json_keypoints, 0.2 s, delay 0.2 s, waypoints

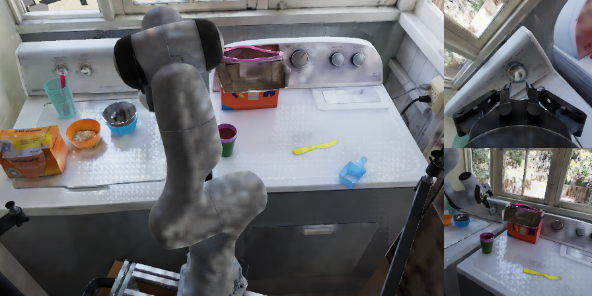R 639 384 177, 66 39 -64, -6 -83 -56, 36. Camera -413 -142 959, 66 18 -73, 25 -97 -1
{"arm": {"points": [560.0, 337.5, 254.0, 641.0, 406.9, 192.4, 637.6, 360.9, 161.2]}}

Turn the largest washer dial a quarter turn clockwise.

{"arm": {"points": [603.3, 364.7, 208.3, 690.2, 433.4, 154.4, 687.9, 388.4, 121.9]}}
